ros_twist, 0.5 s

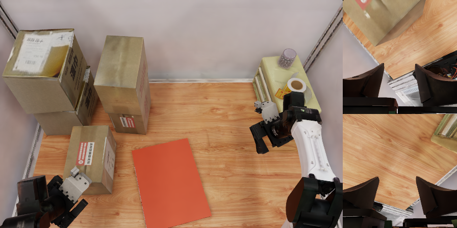R 376 -348 128, 23 19 -95, 46 -89 -7, 88. L 156 331 180, 49 -8 -87, -60 -75 -27, 69. Camera -6 -5 1027, 49 1 -87, 0 -100 -1

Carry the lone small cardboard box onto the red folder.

right_twist: {linear: {x: -0.002, y: 0.115, z: -0.013}, angular: {x: 0.32, y: -0.03, z: -0.15}}
right_gripper: {position: 0.088}
left_twist: {linear: {x: 0.035, y: 0.031, z: 0.033}, angular: {x: -0.12, y: 0.07, z: 0.17}}
left_gripper: {position: 0.058}
